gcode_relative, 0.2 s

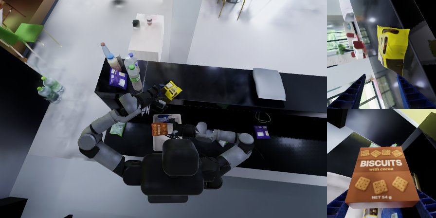R 292 32 247, 14 92 -36, 86 7 50, 96. L 500 46 488, 59 -63 -50, -35 36 -86, 61. Camera 54 54 1281, 36 -2 -93, -1 -100 1

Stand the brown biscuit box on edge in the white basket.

T1 G91 G1 X12.9 Y-18.9 Z-0.9 A-9.9 B-6.0 C3.5 S90.0
T2 G91 G1 X0.0 Y0.0 Z0.0 A0.0 B0.0 C0.0 S61.2
